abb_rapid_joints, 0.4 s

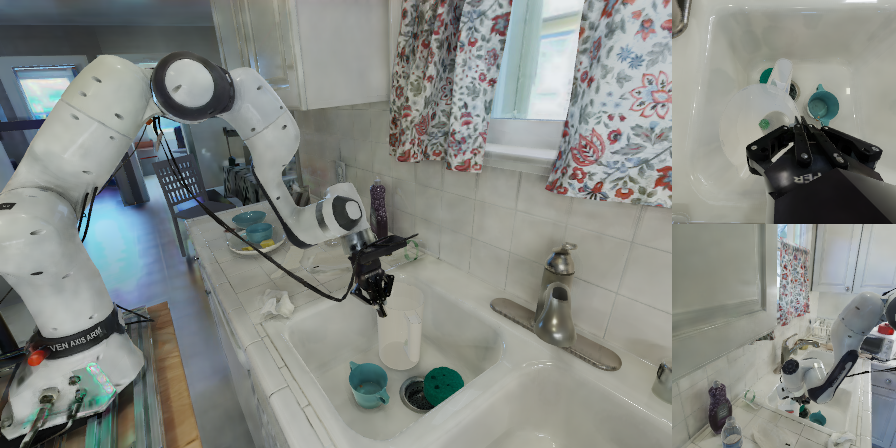R joints 1 43 -7 -109 -44 147 -52, 602 -131 -17, 2 -46 -89, -100 3 -3, 4. Camera 171 -684 532, 46 80 -39, 85 -52 -8
MoveAbsJ [1.3,42.7,-7.4,-108.7,-44.3,146.5,-52.3], vmax, fine, tool0;
g_MoveTo 3.6;

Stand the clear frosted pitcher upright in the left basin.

MoveAbsJ [1.4,43.3,-7.5,-108.4,-44.6,146.9,-51.8], vmax, fine, tool0;
g_MoveTo 0.6;
